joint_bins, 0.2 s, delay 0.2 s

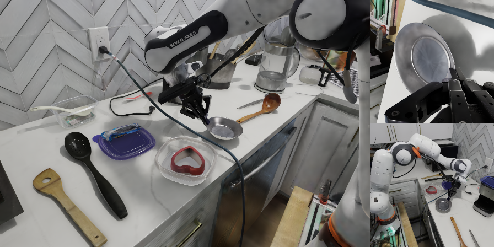R joints -2 22 -5 -98 -12 87 68, 485 -114 51, -57 -18 -80, 76 25 -60, 3. Camera 152 509 476, 47 -70 -53, -80 -59 6

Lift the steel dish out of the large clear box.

128 129 128 127 128 129 128 0
